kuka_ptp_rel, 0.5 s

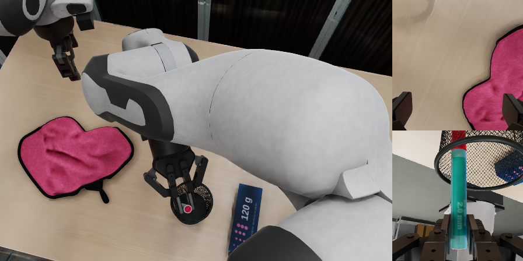R joints 9 29 25 -106 -2 80 -37, 324 -13 159, -73 -35 -59, 47 -88 -7, 15. L joints 10 10 -7 -116 1 126 26, 583 278 216, -1 0 -100, -93 -36 1, 85. Camera 178 -59 822, 42 7 -91, 15 -99 0

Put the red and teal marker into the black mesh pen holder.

R: PTP_REL {A1 0.33, A2 1.54, A3 -0.26, A4 0.28, A5 -0.66, A6 1.13, A7 0.30}
R: GRIP(0.4)
L: GRIP(84.6)
